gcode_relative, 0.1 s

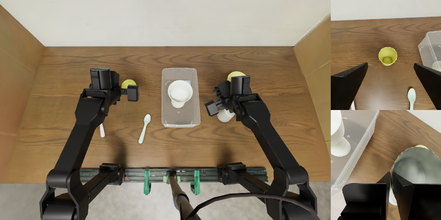R 332 -231 159, 54 -3 -84, 35 -90 26, 2. L 362 221 203, 66 -5 -75, -7 -100 1, 86. Camera 62 31 788, 32 -1 -95, 0 -100 0

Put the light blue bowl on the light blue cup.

T1 G91 G1 X-5.1 Y-0.6 Z-1.6 A0.1 B0.0 C-0.3 S0.0
T2 G91 G1 X0.0 Y0.0 Z0.0 A0.0 B0.0 C0.0 S85.9
